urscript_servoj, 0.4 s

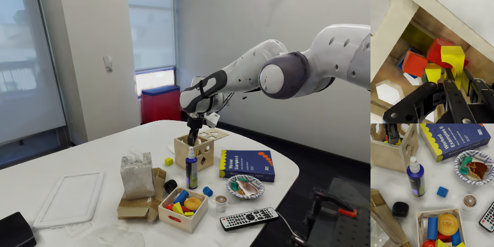R joints -19 77 0 -47 8 129 -49, 767 -239 108, 12 8 -99, -41 91 2, 17. Camera 155 523 610, 60 -71 -36, -77 -64 -3
servoj([-0.3370, 1.3444, 0.0042, -0.8187, 0.1403, 2.2478, -0.8609])
rq_move(204)

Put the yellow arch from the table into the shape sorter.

servoj([-0.3494, 1.0482, 0.0222, -1.1999, 0.1470, 2.3202, -0.9184])
rq_move(205)
